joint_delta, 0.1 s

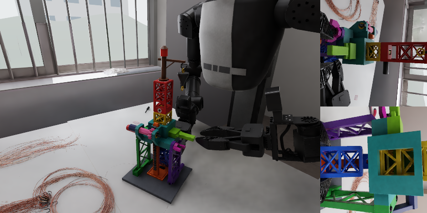R joints 21 -19 38 -104 -3 -5 -18, 357 5 67, 89 37 -25, 38 -92 -1, 44. L joints 5 80 -43 -115 45 -25 -21, 321 130 189, 36 -90 -24, -93 -38 1, 36. Camera 712 435 479, -57 -73 -38, -79 61 1

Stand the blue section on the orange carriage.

R500497500505504487499496 L500500500500500500500501
